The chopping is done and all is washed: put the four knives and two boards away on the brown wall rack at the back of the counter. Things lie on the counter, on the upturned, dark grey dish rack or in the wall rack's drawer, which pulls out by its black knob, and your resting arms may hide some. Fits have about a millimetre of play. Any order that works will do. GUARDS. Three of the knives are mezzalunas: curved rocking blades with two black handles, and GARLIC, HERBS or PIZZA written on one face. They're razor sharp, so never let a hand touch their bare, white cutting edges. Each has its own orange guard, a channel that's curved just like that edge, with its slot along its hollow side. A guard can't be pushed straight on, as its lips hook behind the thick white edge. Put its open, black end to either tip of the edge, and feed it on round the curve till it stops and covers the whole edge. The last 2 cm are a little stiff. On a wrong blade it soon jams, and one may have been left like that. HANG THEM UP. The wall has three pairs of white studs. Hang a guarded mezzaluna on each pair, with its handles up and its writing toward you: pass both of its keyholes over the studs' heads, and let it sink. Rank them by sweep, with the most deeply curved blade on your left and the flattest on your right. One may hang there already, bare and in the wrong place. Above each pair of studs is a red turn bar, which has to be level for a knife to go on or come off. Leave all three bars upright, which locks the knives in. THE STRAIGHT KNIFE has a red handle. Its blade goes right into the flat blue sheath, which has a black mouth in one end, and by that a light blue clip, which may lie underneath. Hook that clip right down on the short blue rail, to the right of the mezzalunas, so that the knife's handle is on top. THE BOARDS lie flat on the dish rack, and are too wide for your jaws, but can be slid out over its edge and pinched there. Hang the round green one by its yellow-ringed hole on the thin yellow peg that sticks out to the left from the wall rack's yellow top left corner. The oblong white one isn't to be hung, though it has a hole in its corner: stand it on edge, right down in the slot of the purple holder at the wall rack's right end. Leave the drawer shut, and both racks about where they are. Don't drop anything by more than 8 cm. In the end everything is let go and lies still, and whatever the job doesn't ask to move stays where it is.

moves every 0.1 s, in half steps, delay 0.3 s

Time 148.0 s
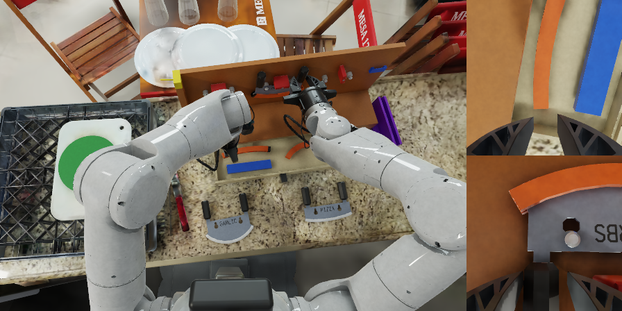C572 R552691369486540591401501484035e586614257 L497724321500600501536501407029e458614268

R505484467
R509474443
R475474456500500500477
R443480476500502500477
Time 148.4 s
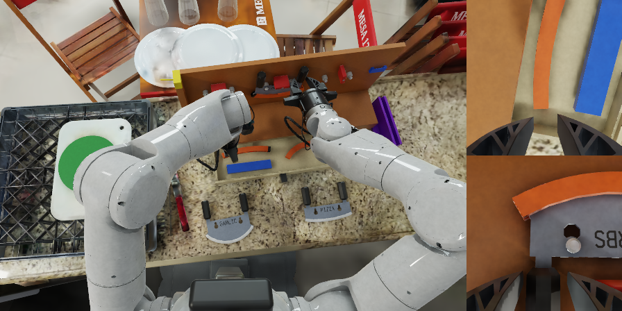C572 R552692368486541590401501484035e586613257 L497724321500600501536501407029e458614268

R429486493503498501474
R436496505503498501485
R477514506
R504518505
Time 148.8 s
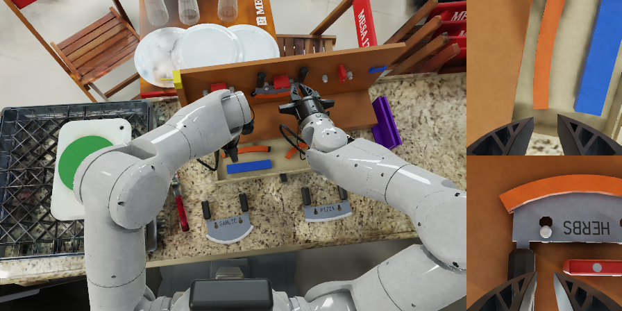C572 R546688360487541590401501485008e586609252 L497724321500600501536501407029e458614268

R517524503
R512526501
R500528500
R493530499e501518517
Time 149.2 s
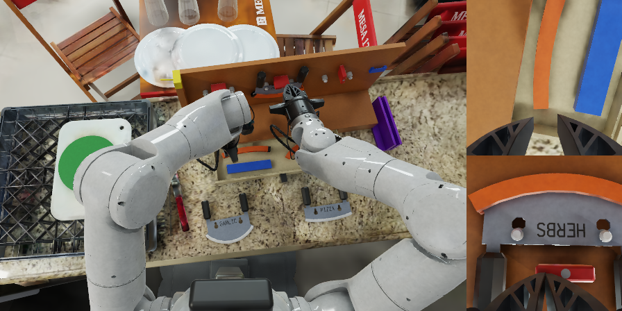C572 R542690361486540591401501485000e583610255 L497724321500600501536501407029e458614268

R486524498e499514516
R480516496
R487506495
R492502493
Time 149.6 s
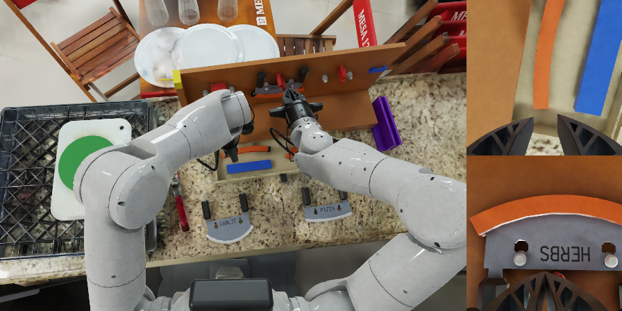C572 R542696361487540591401501485000e583612258 L497724321500600501536501407029e458614268

R499492478
R503482463
R509474452
R511474447
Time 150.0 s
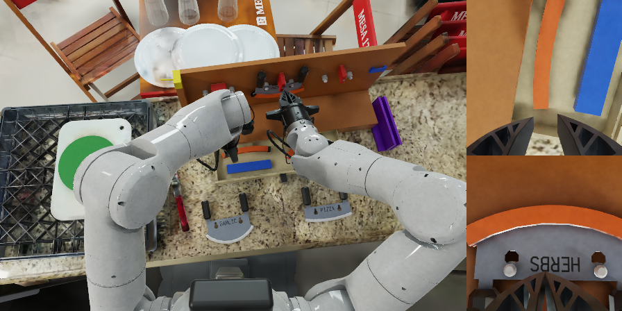C572 R540697359487541590401501485000e582613259 L497724321500600501536501407029e458614268

R505482469
R502494490
hold
hold
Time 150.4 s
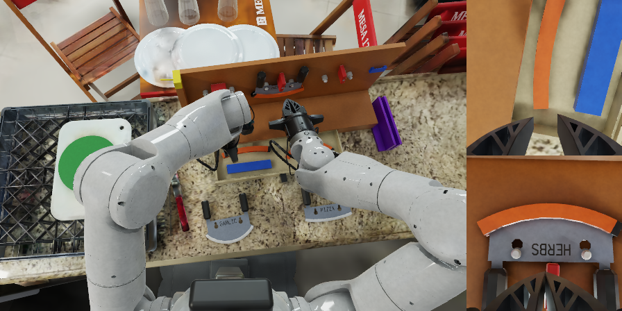C572 R541693350486540590401501485000e585609252 L497724321500600501536501407029e458614268

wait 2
R545488506 L498526501
R589480512 L497552503
R624476520 L497566499
R631476521 L499566498
R636476528 L498554496
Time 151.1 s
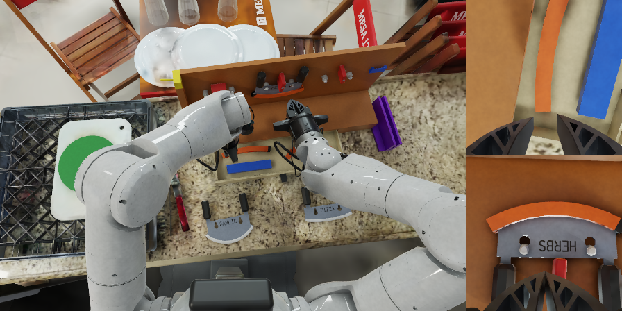C572 R547691350485541590401501484000e588608249 L497727322500600501536501407029e458615269

R636478532 L498542496
R619488549 L500526500
R601500561e526538519 L500516500
R552514555e513536534 L500506500
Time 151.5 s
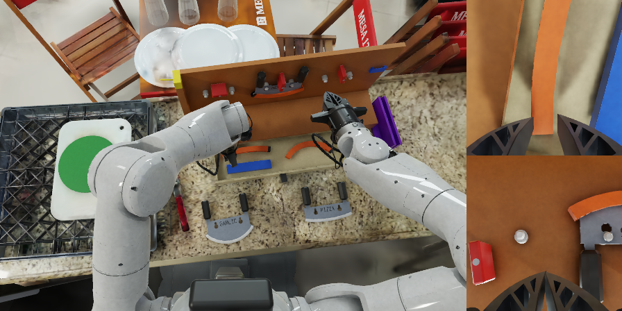C572 R569688354485541590401501484000e597609239 L497738321500600501536501407029e459621273

R512516550
R480504524 L500502500499500498471
R473490504 L500502500499500498471
R463496497 L498500501500500500483e511496495
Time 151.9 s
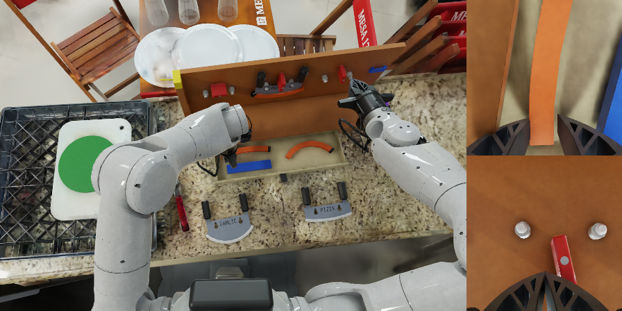C572 R588687365487540591401501485000e602616241 L496741321500600501536501407029e460623274

R459506497 L500500500500500500483e511496495
R465516496 L498500501500500500483
R478518495
R490512493
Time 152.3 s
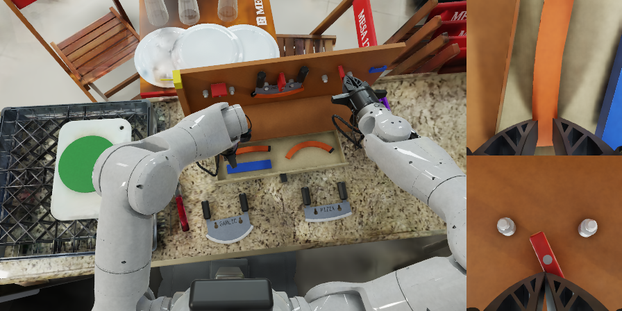C572 R583687367487540591401501486000e600616244 L497741321500600501536500407018e460623274

R495506494
R501494478
R505484463
R508468450
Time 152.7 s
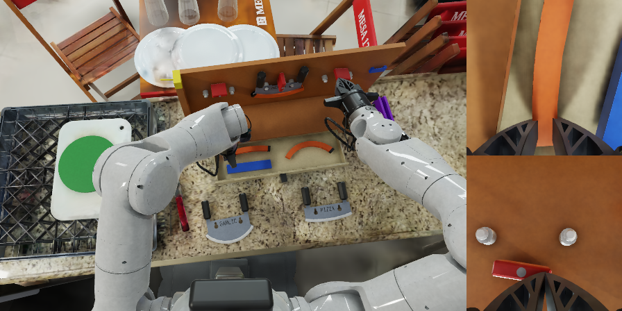C572 R580689366487540591401501485000e600616245 L496741322500600501537500407018e460623273

R510456440
R506470464
R501492488
hold
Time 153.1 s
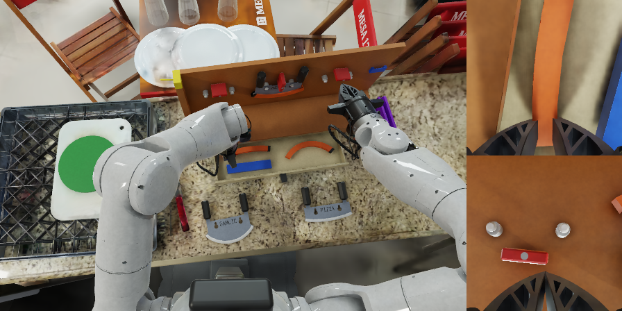C572 R580686359487540591401501485000e601613239 L496741322500600500537500407018e461623273

hold
hold
hold
R495506456493498499514 L504458489
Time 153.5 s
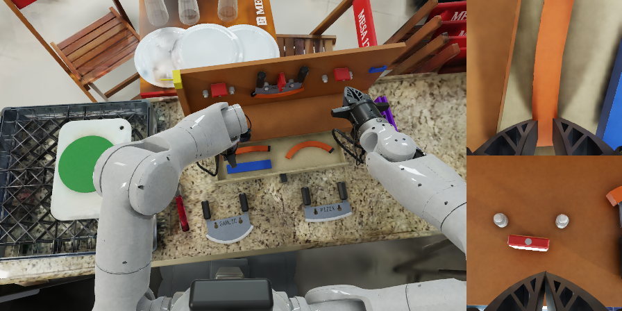C572 R581682355487540591401501485000e602610233 L496741322500600500537500407018e461623273

R491512414486498498509 L507414481500504500490
R483530391464500494512 L516388477505532487490
R478546385447500491506 L516386473506556475490
R473548389438500489512 L513402470508564470490
R473554389431500488509 L513418476513566470490e413464465
R467552401431498488513 L511432475515566471490e410480473
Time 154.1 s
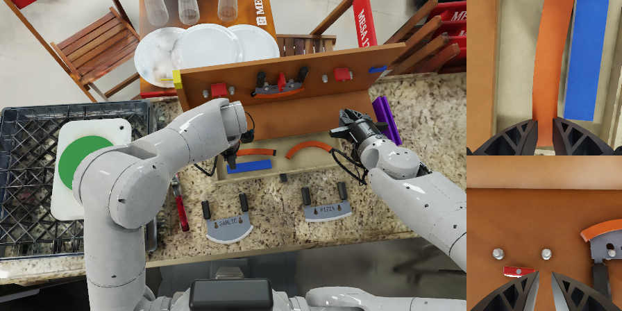C572 R579687340487554583401500485011e600605223 L498729317504600500526499403018e458614268

R470558406431500488509 L515436475518564467490
R469564413428498487513e448490579 L512442474521562468490
R468568416426498488509e446504602 L511444477525564469490
R466576426429498489510 L512446479530562469490
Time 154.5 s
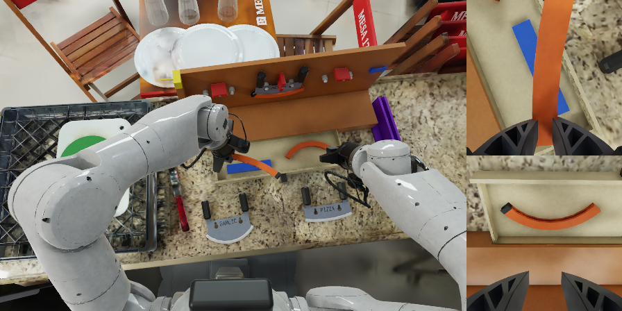C572 R573701312493591540401499485027e585596223 L502711311529596500470509405018e440605259

R465584428431498488506 L512448479531558468490e420518480
R469580448455498492500 L512450479536556468490e418526480
R475574470478498495500 L515452480539554465490
R489540485490500498500 L514452478541554466490
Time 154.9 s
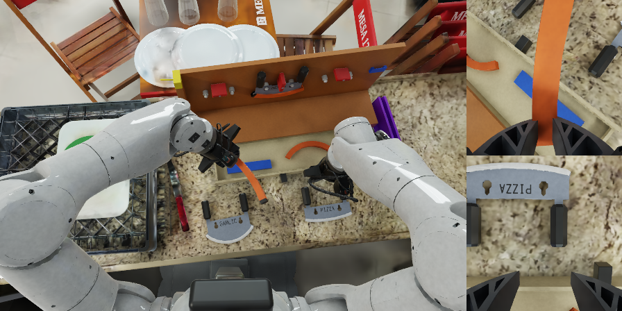C572 R566716294501599486401499485041e574597242 L504700305549587498434535433018e426605254

R496512495 L512454479544552467490
Re476496505 L513454476547548467490
Re471496504 L513456476548544467490
R505502502 L515454475552542465490e428582487
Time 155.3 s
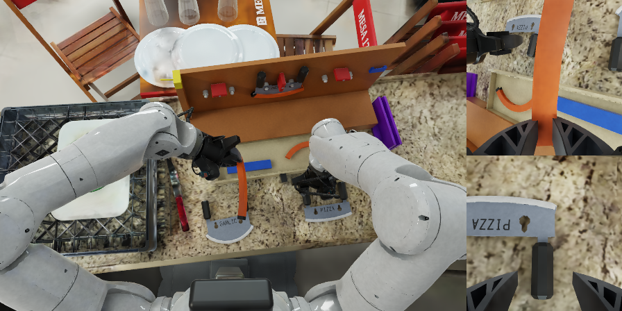C572 R562727287504595470401499485043e567603256 L507691301567574498427566480018e411611250

L513456476554540464490e435586488
L512456474555536466490
Re470496503 L511458477557534467490
Re466496502 L511458477559530466490
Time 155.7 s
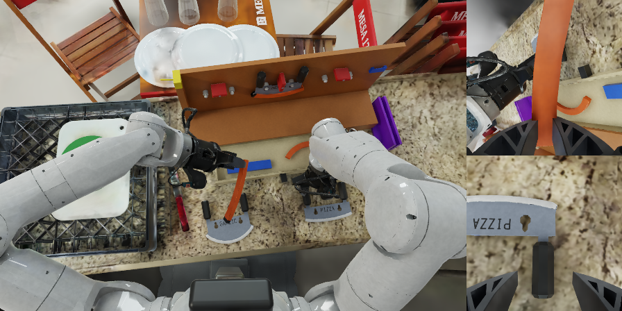C572 R563727288504595470401499485043e564603256 L510682296582558498446578532018e397624247

R506500499 L511460477559526466490
L510460473562524467490
L510460473565520468490
Re470498503 L510460473566516467490
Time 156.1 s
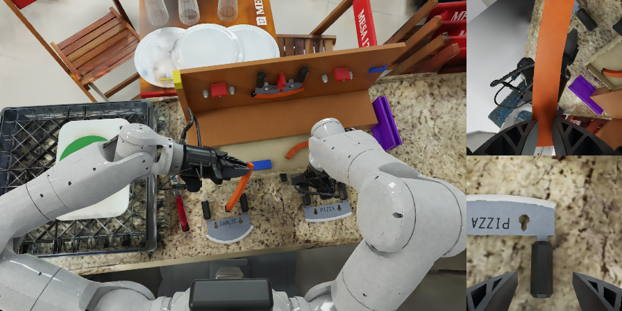C572 R562727288504595470401499485043e561602257 L512675292592540498473566570018e390635245

Re466498502 L511460471566514467490
L511460471567508469490
L511458471567506469490
L512456468566502467490
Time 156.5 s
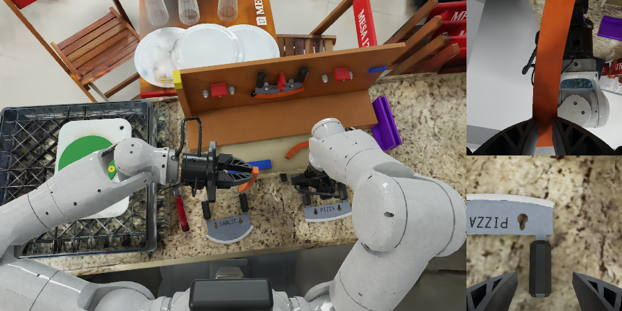C572 R562727288504595470401499485043e559602257 L515665287599515498499521598018e386642242

Re468500502 L514456467566496467490e496524502
Re464500503 L514452463549496477490e497516497
L515448460530498484490
L508466474518500492490
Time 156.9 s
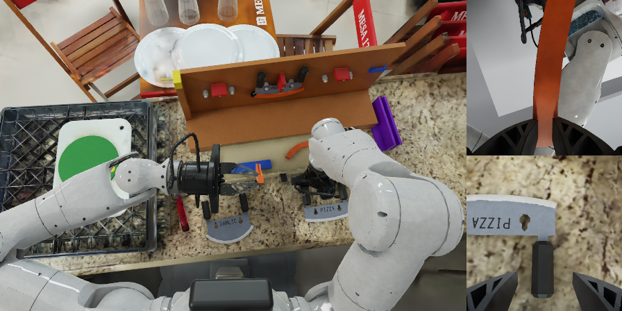C572 R562727288504595470401499485043e557602257 L517657282600496497501475597018e385645241

L502488490505500497490
L498494501
L499496498
L499496498
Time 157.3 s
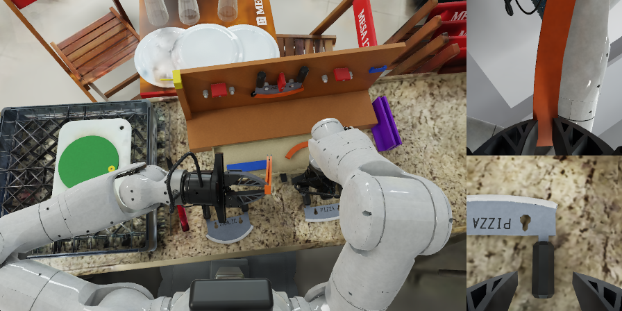C572 R563727288504595470401500485043e554602257 L520649275599484497495451587018e385646241

L499496498
hold
hold
hold
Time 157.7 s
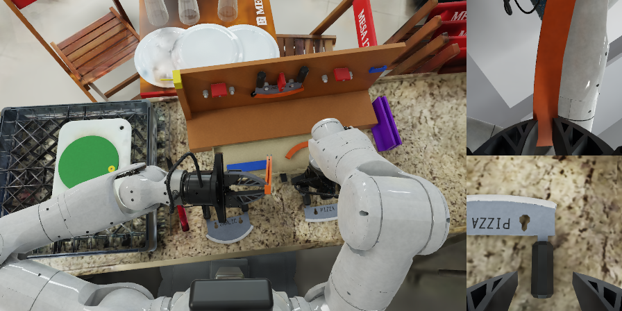C572 R562727288504595470401499485043e553602257 L520649275599484497494451587018e385647241

hold
R501524493
R503550488
R503560479499500498500
R503558479
R503546483
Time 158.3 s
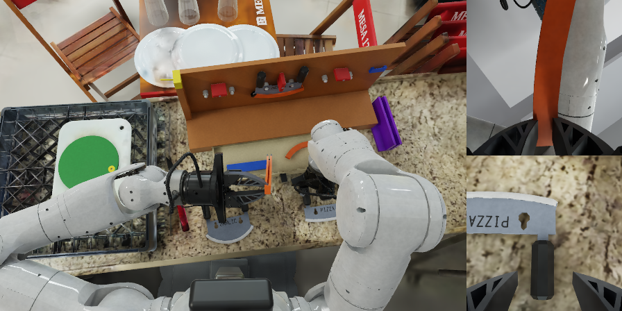C572 R562730287504596471401499484043e553604259 L520649275599484497494451587018e385647241

R503534488
R501520493
R502512495
R501506497
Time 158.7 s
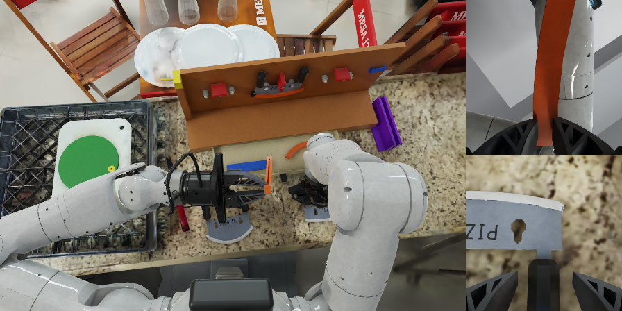C572 R563740284505596471401500484043e552609264 L520649275599484497494451587018e385647241

hold
R500500500502502499460
R499500503502502499460
R501498502500500500471
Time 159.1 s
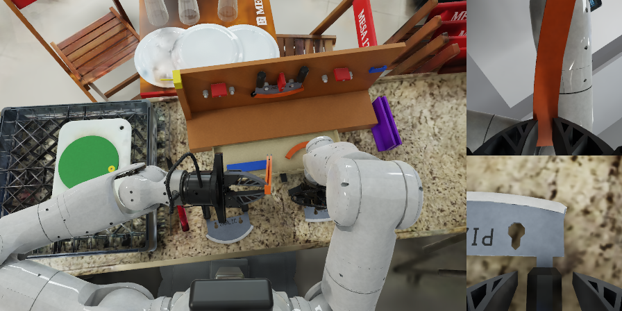C572 R563743283505595471401500484043e552610266 L520649275599484497494451587018e385647241

R499498503500500500477
R499498503500500500476
R498500501500500500476
hold
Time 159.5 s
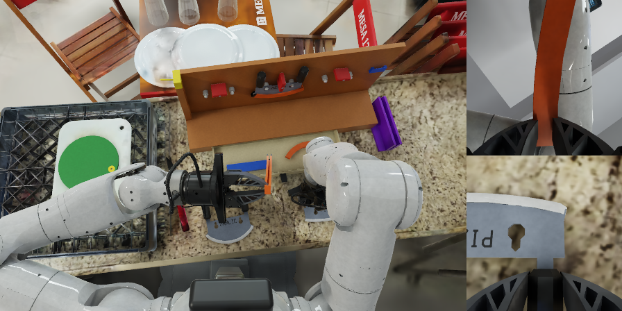C572 R563744283505596471401500484024e552610266 L520649275599484497494451587018e385647241

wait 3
R496456502501498502490
R491414504500498504490
R481390520503486521490
R471384529506474537490
R462384542510466550490
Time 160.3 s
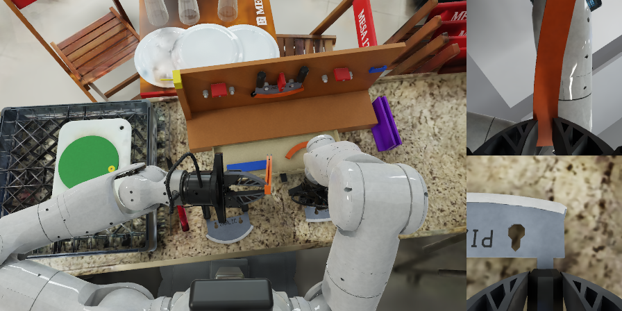C572 R563738283504595470401499484024e554607262 L520649275599484497494451587018e385647241

R457388546514462560490
R456396549520462561490
R460400547524462562490e568518466
R460404547529462559490e545516477
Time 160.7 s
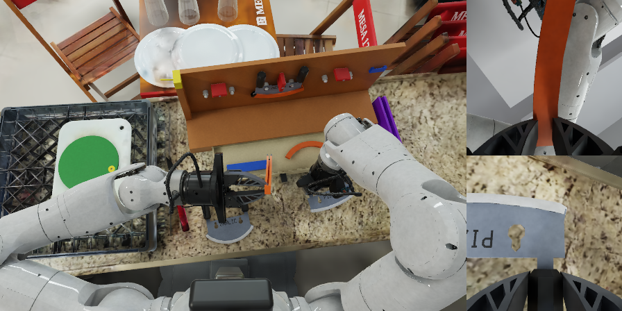C572 R558717287489595471409479466024e570599248 L520649275599484497494451587018e385647241

R472410544531464554490
R464410545537466556490
R464410547539468555490
R462408546542470553490 L522496501
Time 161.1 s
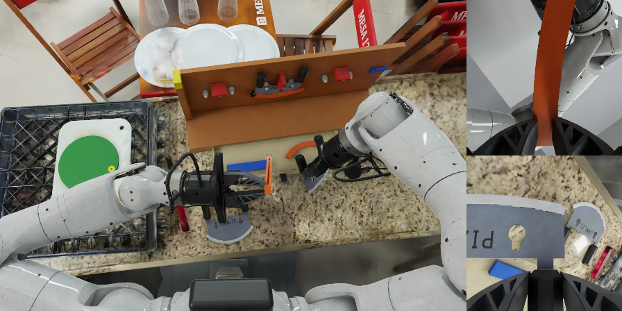C572 R549696296455587478440452436024e589603240 L520649275599484497494451587018e385647241

R462406551546474552490 L542492500
R463416544532484536490 L555494495503502501490
R471432538518492520490 L557494496
R482462519509496509490 L549494497
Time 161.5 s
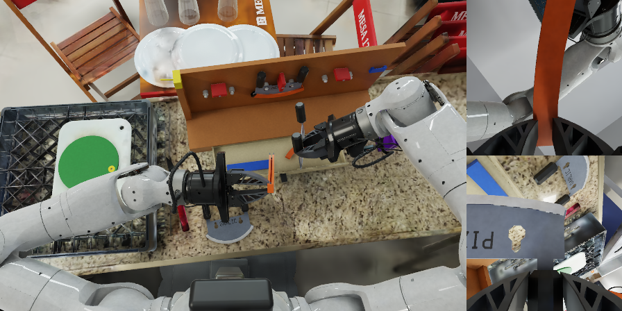C572 R540675307426565487482461410024e599612240 L522648275599483498493451587018e386645243

R494488507 L540496497
Re507510501 L522498499
Re507510501 L508502498
hold
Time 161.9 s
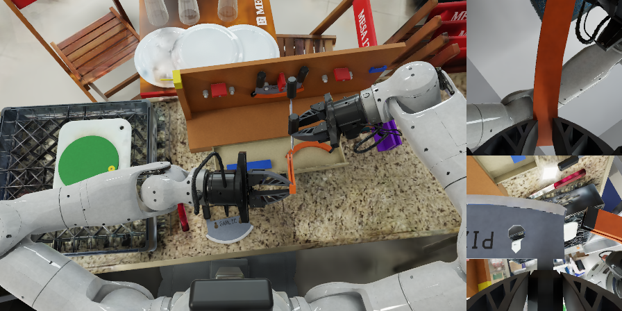C572 R535663313418556490492471405024e600614242 L533646275599484497494450586018e392642252

hold
hold
hold
hold
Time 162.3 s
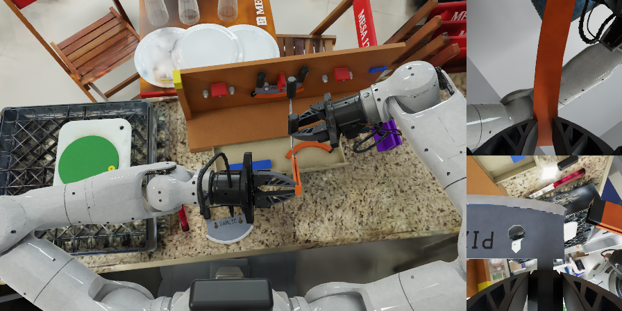C572 R535663313418556490492471405024e601615242 L534646275599484497494450586018e394641254

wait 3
L498504505503500501490
L496510511506500504490
L499514512508502503490
L501514511506500499490
L502518508506500499490
L502518508506500499490
L502514510506500499490
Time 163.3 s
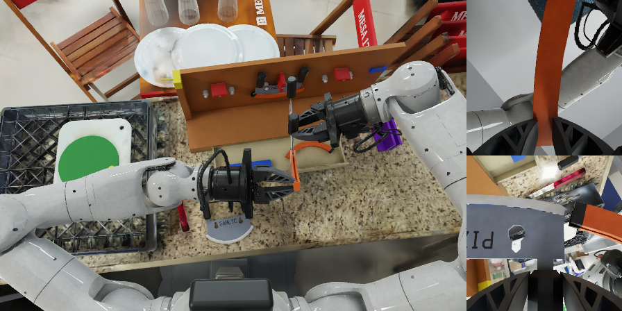C572 R535663313418556490492471405024e601615242 L534648277599485497495446584018e395641255

L503512507
L503508505504500500490
L502508504
L500508504504500498490
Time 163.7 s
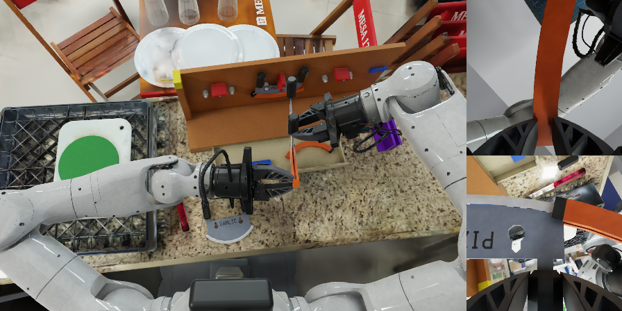C572 R535663313418556490492471405024e601615242 L535651279599485496494443582018e396643257

L500508504
L502508504503500501490
L502510504
L501508502
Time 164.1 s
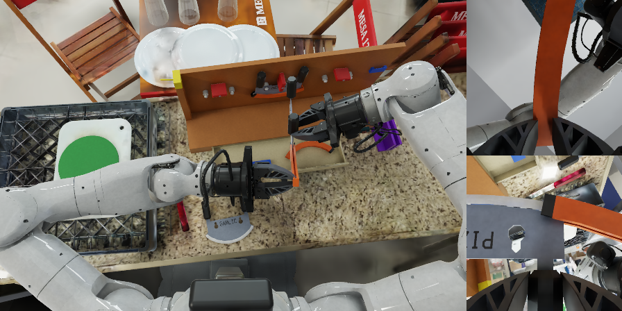C572 R535663313418556490492471405024e601615242 L535652280599485496494441580018e396643258

hold
hold
hold
L504516509508498498490
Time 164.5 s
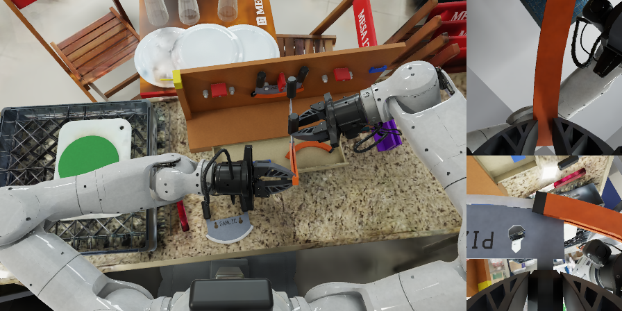C572 R535663313418556490492471405024e601615242 L535654281599485496494440580018e397644258

L508532523514496498490
L509540533515496500490
L508542536517496499490
L508542541517498499490
L508542542517498499490
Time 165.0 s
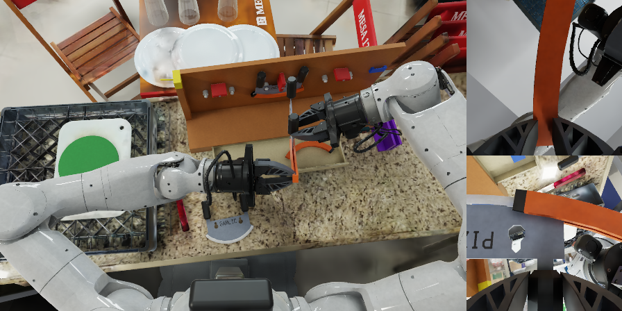C572 R535663313418556490492471405024e601615242 L536657283599485497492435576018e398645260

L508538542517496499490
L508536542517496499490
L507532539515498500490
L505526535513498500490
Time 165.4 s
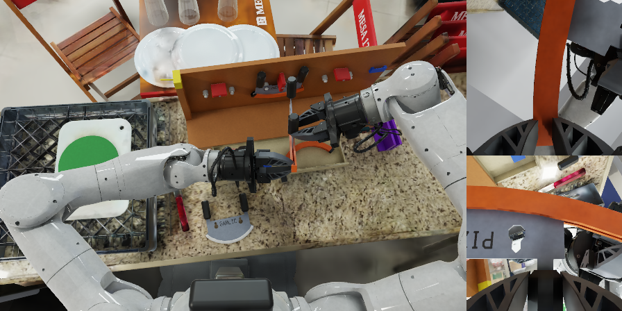C572 R535663313418556490492471405024e601615242 L538666293599484497490425565018e403650266

L504520529511498499490
L505516524509498500490
L504508514504500500514
L502502504502500499507
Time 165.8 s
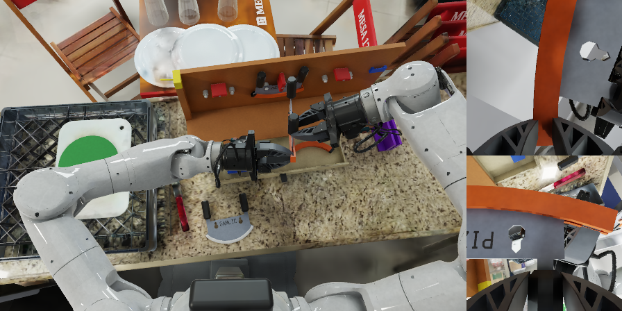C572 R535663313418556490492471405024e601615242 L539672300599485497489418556018e407653269

hold
hold
hold
hold
